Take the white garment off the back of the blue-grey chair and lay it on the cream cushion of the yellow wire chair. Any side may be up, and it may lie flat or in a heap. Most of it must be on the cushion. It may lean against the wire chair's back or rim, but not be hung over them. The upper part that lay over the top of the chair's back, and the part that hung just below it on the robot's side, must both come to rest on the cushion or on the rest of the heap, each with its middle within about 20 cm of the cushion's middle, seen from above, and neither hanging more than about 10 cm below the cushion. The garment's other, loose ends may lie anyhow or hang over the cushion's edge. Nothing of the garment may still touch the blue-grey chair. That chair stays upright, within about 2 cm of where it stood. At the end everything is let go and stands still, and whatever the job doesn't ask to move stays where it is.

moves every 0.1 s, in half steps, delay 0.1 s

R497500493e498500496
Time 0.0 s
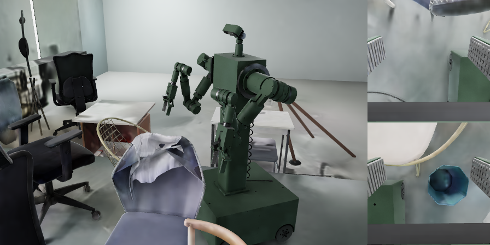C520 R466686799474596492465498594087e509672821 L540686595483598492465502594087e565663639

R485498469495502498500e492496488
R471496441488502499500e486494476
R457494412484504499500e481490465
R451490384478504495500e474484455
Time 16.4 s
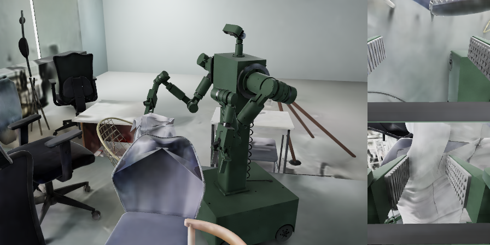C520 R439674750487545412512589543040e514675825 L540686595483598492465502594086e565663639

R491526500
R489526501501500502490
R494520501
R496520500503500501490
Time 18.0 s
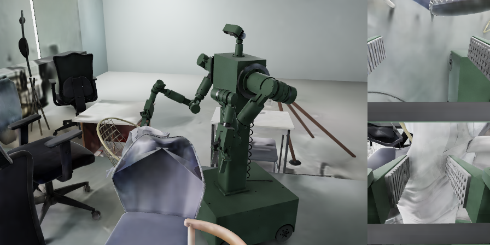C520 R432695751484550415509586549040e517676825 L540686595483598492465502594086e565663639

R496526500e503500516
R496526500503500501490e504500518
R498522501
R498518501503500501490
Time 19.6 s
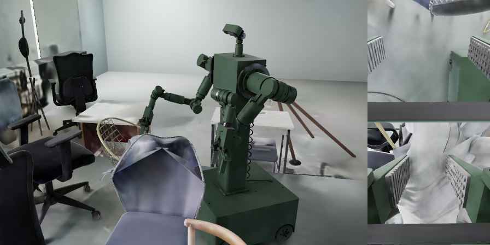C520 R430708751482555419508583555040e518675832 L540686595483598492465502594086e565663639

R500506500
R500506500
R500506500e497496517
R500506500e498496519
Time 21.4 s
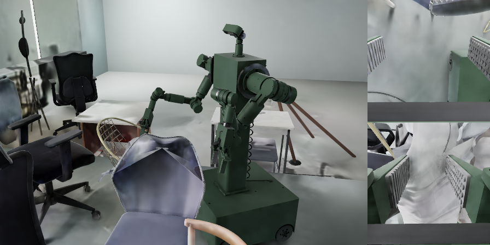C520 R429712751482557420508582557040e518674836 L540686595483598492465502594086e565663639

R500502500500500500539
R500500500500500500521
R500500500500500500505
hold
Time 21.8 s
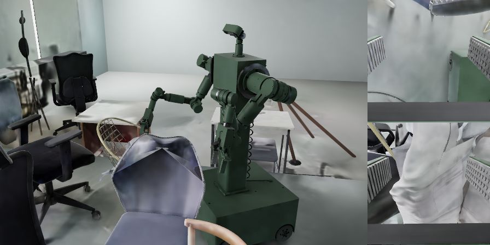C520 R429712751481557420508582557079e518674836 L540686595483598492465502594086e565663639

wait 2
R503482516
R507464532
R508440540
R508420545
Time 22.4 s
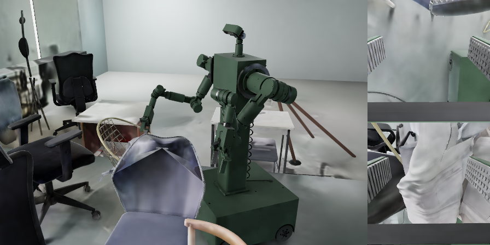C520 R431706755482557420508582557079e518673839 L540686595483598492465502594086e565663639

R506410539
R504406531
R505404529
R503404530
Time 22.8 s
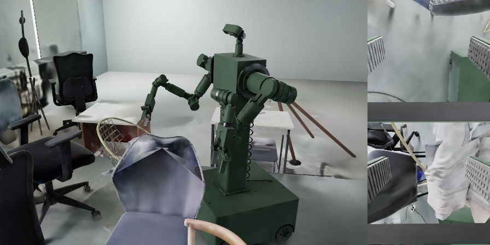C520 R433687763482557420508582557079e514670845 L540686595483598492465502594086e565663639

R500446518
R498486505
hold
hold
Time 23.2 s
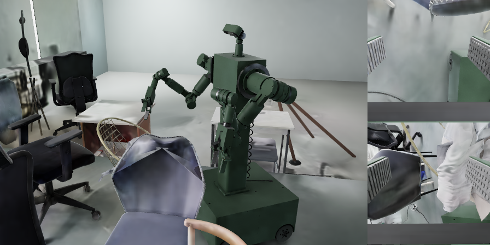C520 R433677765481557420508582557079e511668848 L540686595483598492465502594086e565663639

hold
hold
hold
hold
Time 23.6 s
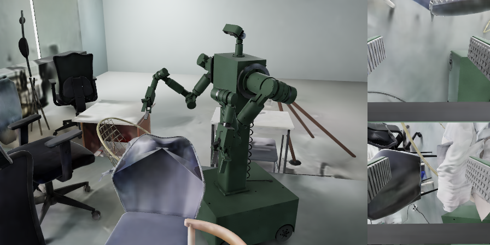C520 R433677765481557420508582557079e511668848 L540686595483598492465502594086e565663639

hold
hold
hold
hold
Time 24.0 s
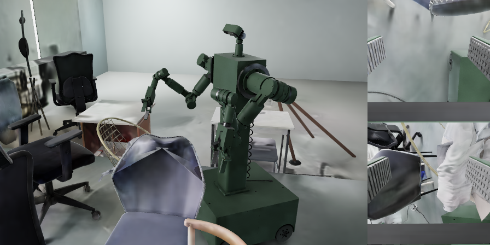C520 R433677766481557420508582557079e511668848 L540686595483598492465502594086e565663639

hold
hold
hold
hold
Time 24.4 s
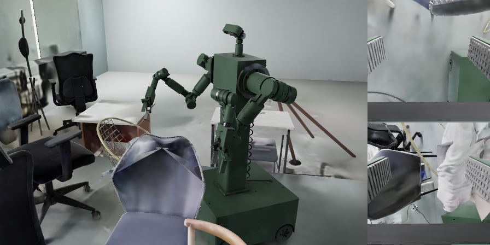C520 R433677766481557420508582557079e511668848 L540686595483598492465502594086e565663639

done
